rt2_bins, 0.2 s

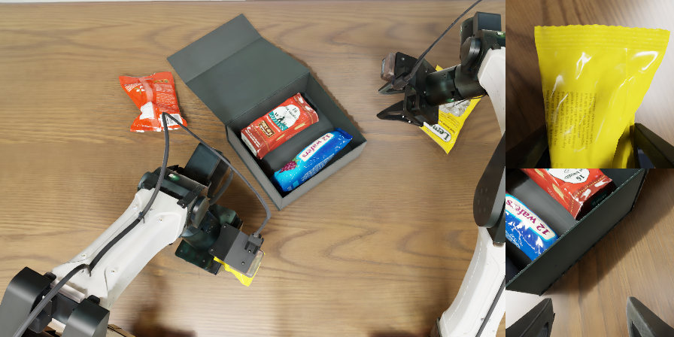R 450 -196 108, 11 70 -71, 99 -16 -1, 47. L 181 92 76, -19 -32 -93, -90 44 3, 49. Camera 37 30 917, 33 2 -94, 0 -100 -2

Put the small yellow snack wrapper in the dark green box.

0 128 128 128 128 128 128 126 129 127 157 128 128 129 124
